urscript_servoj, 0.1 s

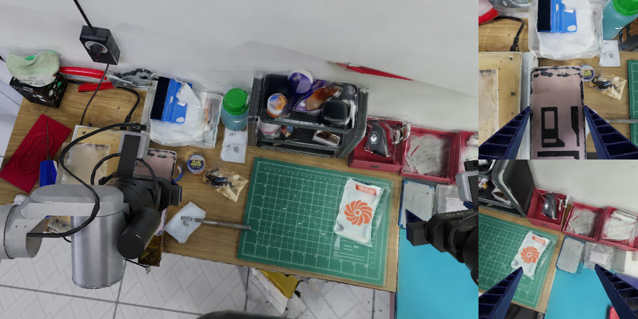R joints 2 -59 -19 -139 -62 84 -73, 342 -318 186, 55 15 -82, 27 -96 0, 103. L joints -53 74 -61 -143 40 82 3, 342 199 131, 51 0 -86, 0 -100 0, 76. Camera 168 9 961, 27 3 -96, 13 -99 0
servoj([0.0421, -1.0349, -0.3236, -2.4242, -1.0817, 1.4719, -1.2680]) # right
rq_move(0) # right
servoj([-0.9217, 1.2887, -1.0567, -2.4946, 0.6937, 1.4361, 0.0570]) # left
rq_move(67) # left

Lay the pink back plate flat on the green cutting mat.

servoj([-0.9479, 1.2576, -1.0824, -2.4849, 0.6938, 1.3747, 0.1860]) # left
rq_move(83) # left
